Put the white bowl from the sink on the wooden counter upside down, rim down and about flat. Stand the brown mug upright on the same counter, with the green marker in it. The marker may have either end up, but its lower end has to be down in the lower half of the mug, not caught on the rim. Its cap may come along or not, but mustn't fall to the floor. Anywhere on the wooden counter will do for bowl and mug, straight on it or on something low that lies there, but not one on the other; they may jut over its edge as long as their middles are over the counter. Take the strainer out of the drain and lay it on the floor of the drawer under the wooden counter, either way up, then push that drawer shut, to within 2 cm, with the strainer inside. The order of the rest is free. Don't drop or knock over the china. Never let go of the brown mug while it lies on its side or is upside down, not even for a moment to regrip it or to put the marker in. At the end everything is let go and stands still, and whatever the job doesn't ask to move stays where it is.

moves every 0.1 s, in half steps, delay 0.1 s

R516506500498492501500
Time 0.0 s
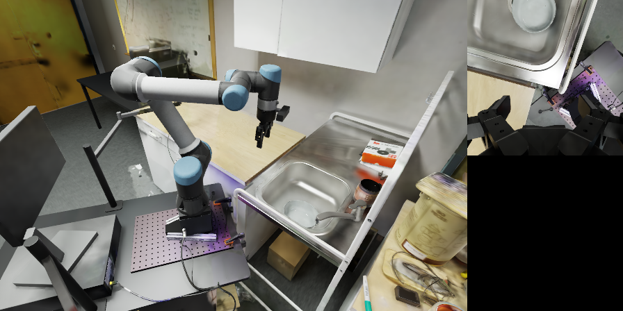C537 R529637450498600500456499410085

R531510496500482503500
R563520496500464506495
R580526494498454507495
R604536494498440510491
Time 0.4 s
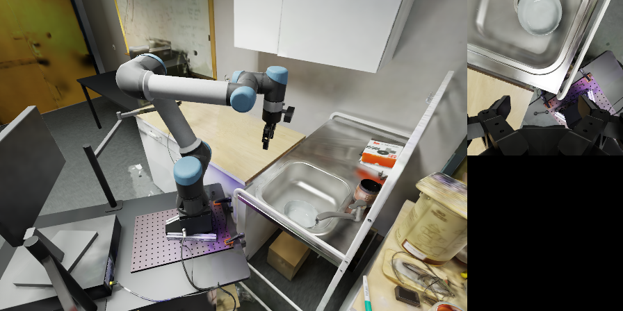C537 R536639450496600499469498405082

R615542492496432511495
R624544492498428513491
R625544491496428511495
R624542492498428513490
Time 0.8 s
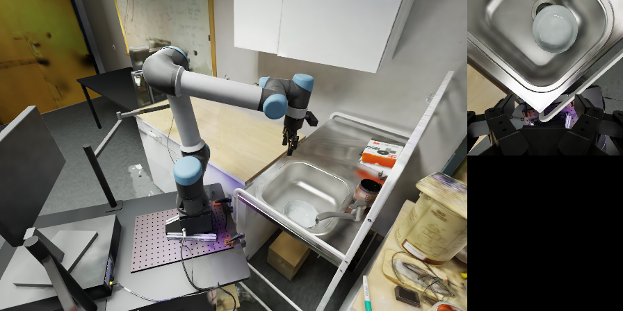C537 R557646448491599495510496401073

R624544492496428511495
R624542492496428511491
R624544492496428511495
R624544492498428513491
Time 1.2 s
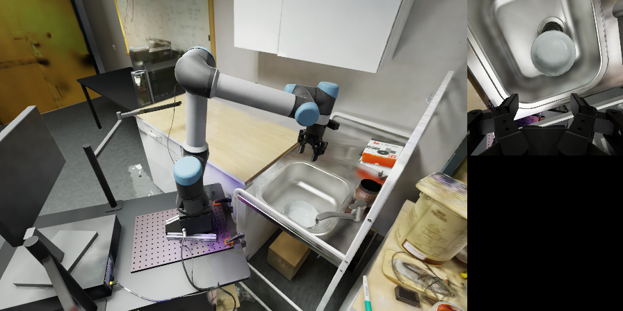C537 R580653446488599488553496415063

R624544492498428513495
R625544491498428513491
R625546491496426511495
R624546492496428511491
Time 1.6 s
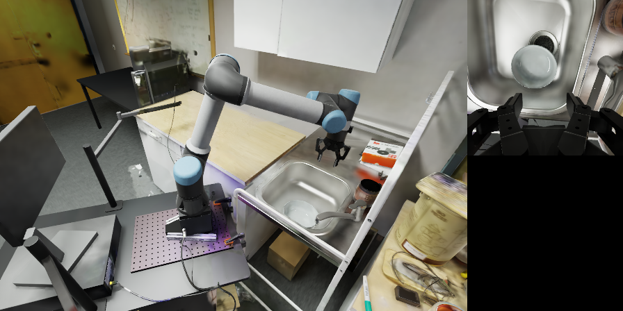C537 R603660444488597481585500447054

R624546492496428511495
R622546494496428514491
R622546494496428514495
R605540495496438511492
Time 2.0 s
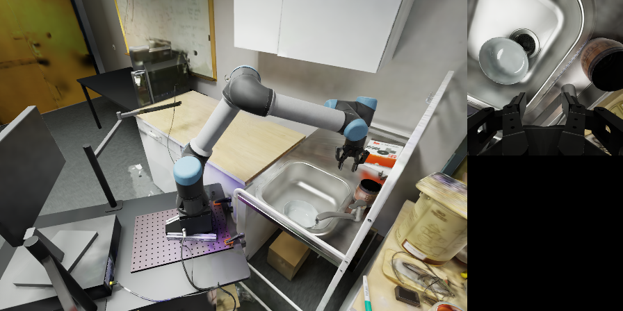C537 R623667443492596475599505484047

R590536496498448510500
R560526498498464507500
R543520500500474506500
R517514501500488503500
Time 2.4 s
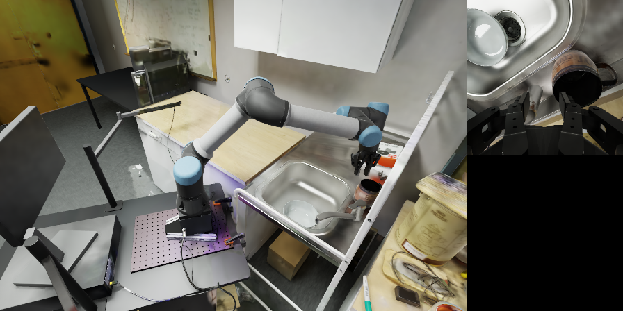C537 R641672441496596471597511520039

R507508502
R498506501
R497506503
R497506503
R496506501
R497506500
R497504500
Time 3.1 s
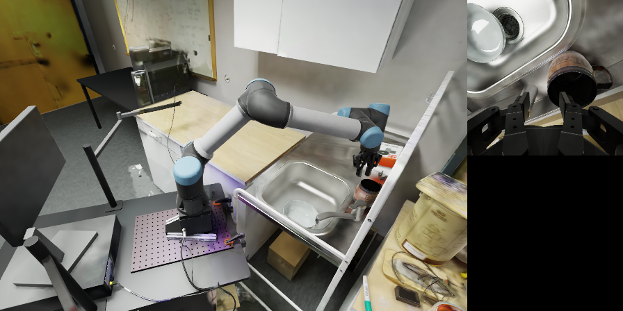C537 R643673441496596471597511524039

hold
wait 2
R506518498
R512536495
R512552489
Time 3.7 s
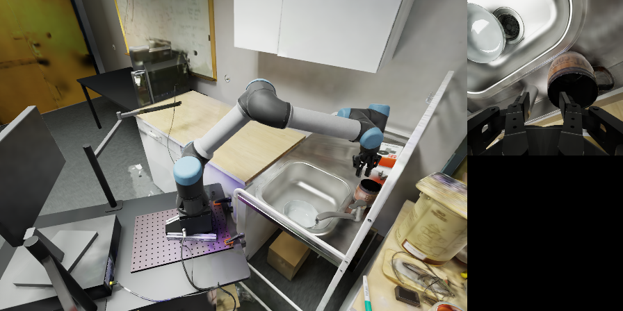C537 R643675441496596471596511524039

R508554485
R503554482
R501554480
R500548482
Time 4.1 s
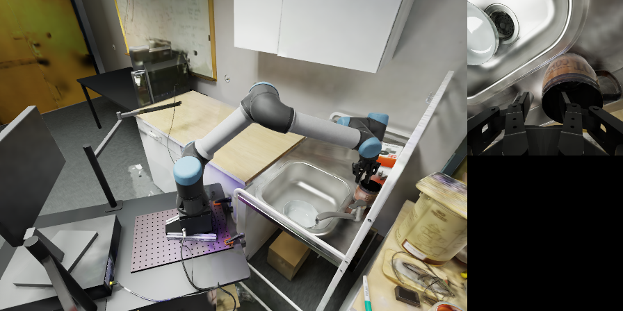C537 R644684440496596471596511524039

R498542483
R498526489
R498512491
R500504494
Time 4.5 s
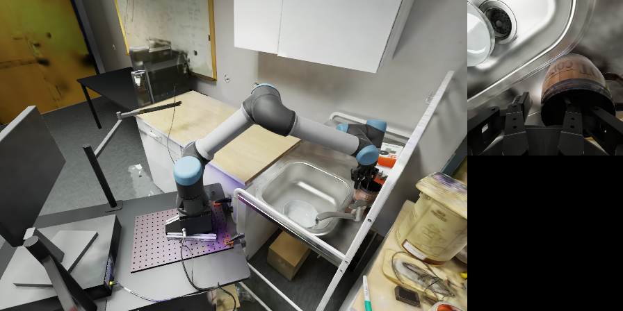C537 R644690438496596471596511524039

R500504494
R500504494
R500502494
R500502497
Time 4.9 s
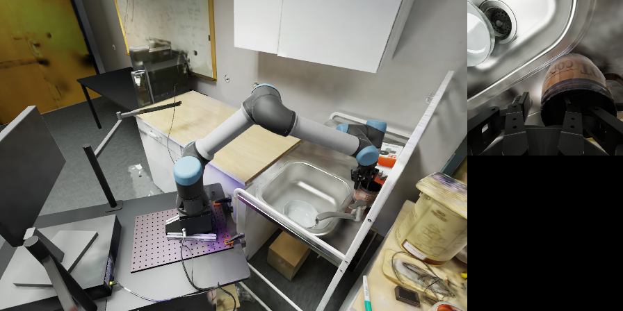C537 R644691437496596471596511524039

R500502497
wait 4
R500500500500500500461
R500500500500500500461
R500500500500500500463
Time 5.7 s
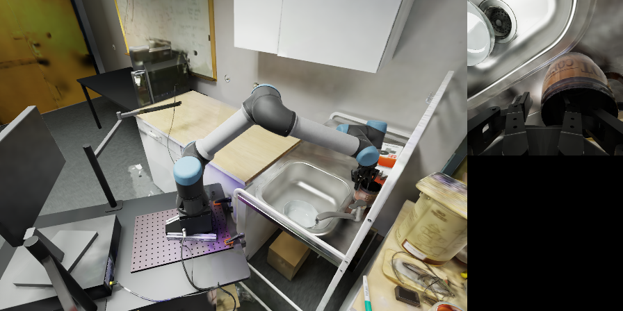C537 R644691437496596471596512524030

R500500500500500500478
R498496501500500500491
R500494503500500500491
R500494503500500500491
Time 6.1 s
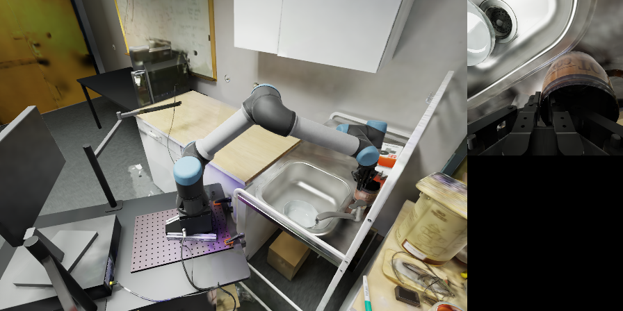C537 R644691437496596471596512524010

R500494503
R501496502
R501496502
R501496502
R501496502
R501496502
R501496502
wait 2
R497480503
R494462505
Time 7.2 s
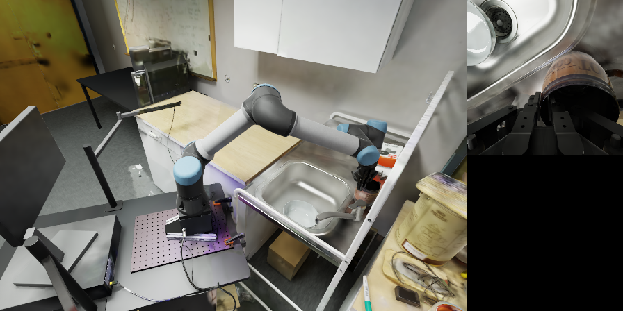C537 R644690437495595471596512524010

R482442516
R474434525
R447442549
R426456568
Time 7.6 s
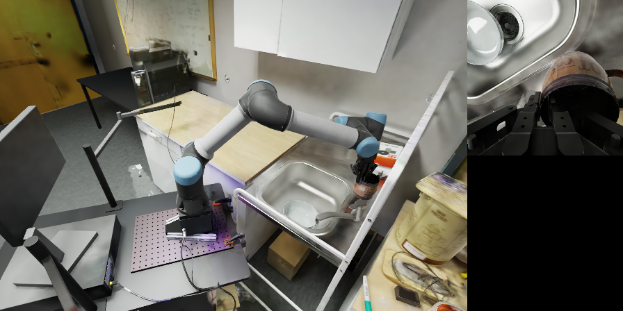C537 R640681440495595471596512524010

R401470587
R395476592
R389480598
R392480598
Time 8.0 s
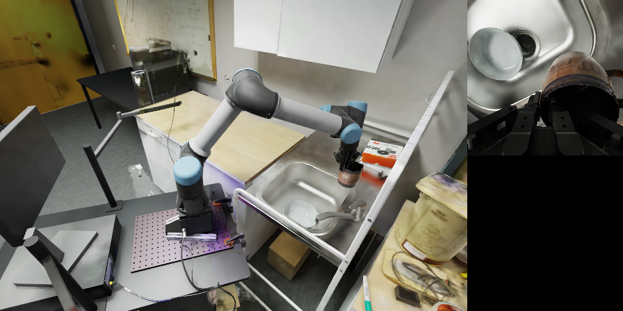C537 R626676453495595471596512524010

R393482602500496500491
R394488604500492500491
R398494608500488500491
R401496608502484499491
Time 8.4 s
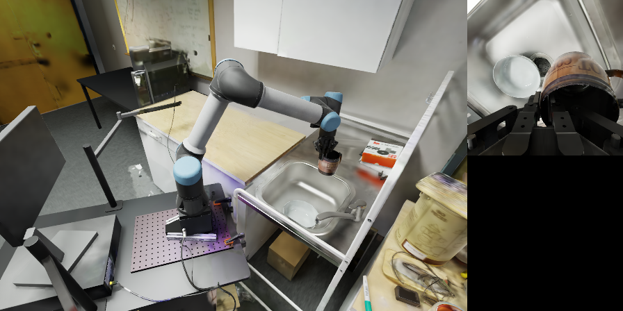C537 R604673474496595470596512527010

R404500611502482499491
R405500613502480499491
R406502614499480498491
R405502613499478498491
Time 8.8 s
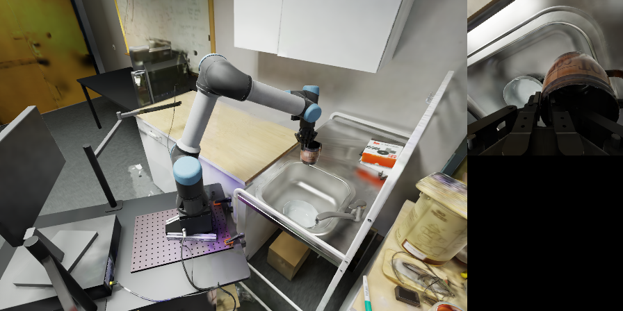C537 R587673494500596471592512537009

R404502611500478500491
R404502611500480500491
R405502613500480500491
R405502613500480500491
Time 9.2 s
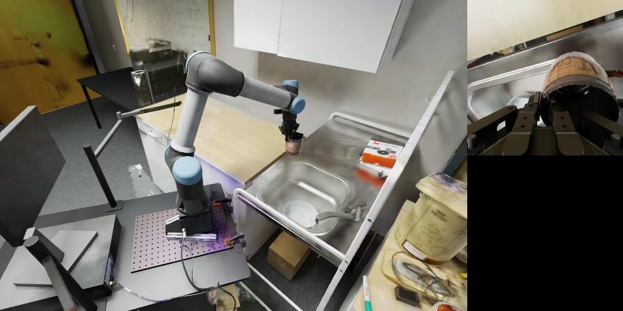C537 R570673515504595471586512549009

R405506610500480500491
R405508607500480500491
R421528588500486500491
R436544570500490500491
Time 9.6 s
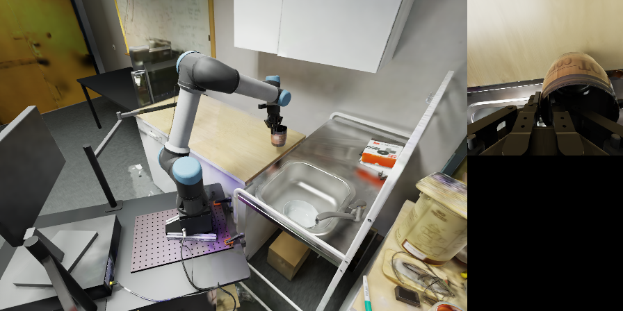C537 R553674534508596471580511560009

R461550540
R473542524
R490526506
R494516502
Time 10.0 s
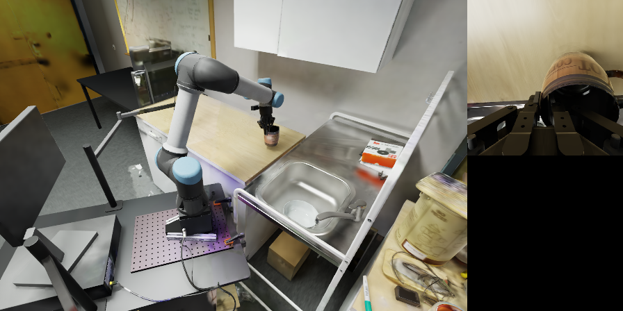C537 R547680542509596472578511562009

R499508498
R499508498
R499508498
R499506498
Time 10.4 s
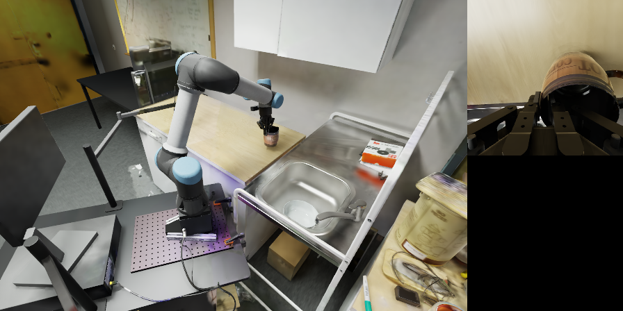C537 R546681542509596472578511562009

hold
hold
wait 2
R500514500
R500526500
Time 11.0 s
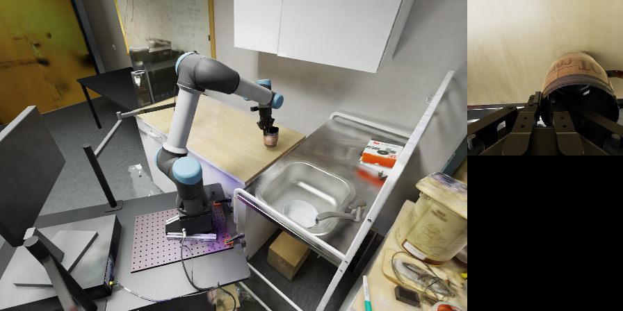C537 R546682542509596472578511562009

R500530500
R500522500
R500516500
R499514498
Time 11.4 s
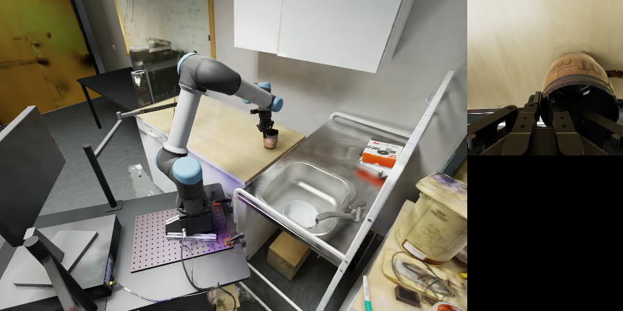C537 R546686542509596472578511562009

R499508498
hold
hold
hold
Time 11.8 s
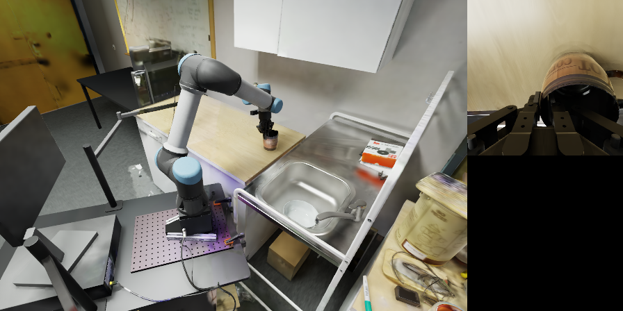C537 R546688542509596472578511562009

R500500500500500500525
R500500500500500500525
R500500500500500500525
R500500500500500500514
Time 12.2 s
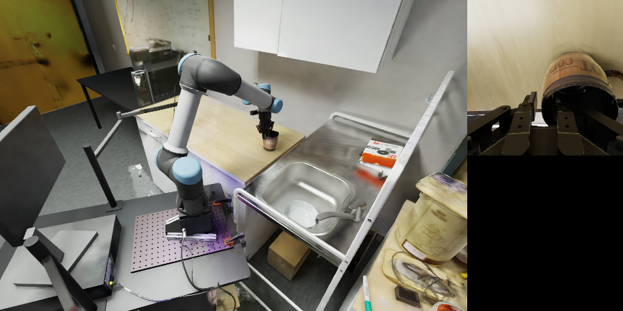C537 R546688542509596472578511562027

hold
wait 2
R500480506
R496460511
R494426521
